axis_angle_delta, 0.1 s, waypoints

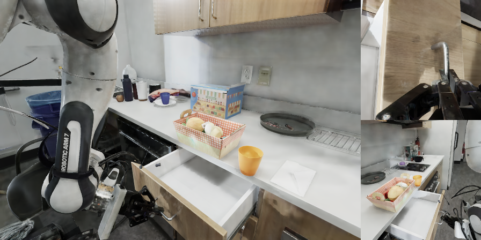R 415 36 84, 72 -49 -49, -57 -1 -82, 9. Camera 163 -341 587, 64 68 -36, 72 -69 -2

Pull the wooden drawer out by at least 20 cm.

position: -1.7 0.0 0.0; rotation: 0.32 0.63 -0.71 1.5; gripper: 0.0
